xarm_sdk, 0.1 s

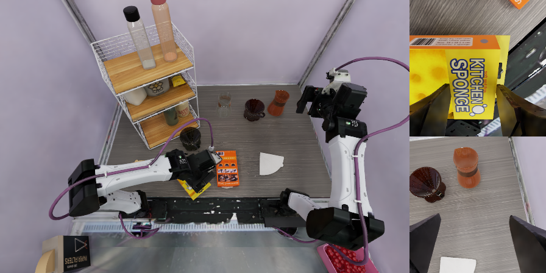R 335 -382 307, 89 -13 -43, -14 -99 0, 86. L 101 71 102, 19 -23 -95, -76 -64 0, 53. Camera -112 15 855, 49 2 -87, -1 -100 -3
right.set_servo_cartesian([335.2, -381.7, 306.9, -179.5, -64.2, -8.6])
right.set_gripper_position(848)
left.set_servo_cartesian([100.9, 70.8, 101.7, 179.8, -17.7, -49.8])
left.set_gripper_position(522)

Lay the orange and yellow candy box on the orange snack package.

left.set_servo_cartesian([99.0, 38.0, 109.7, 180.2, -18.7, -53.7])
left.set_gripper_position(493)
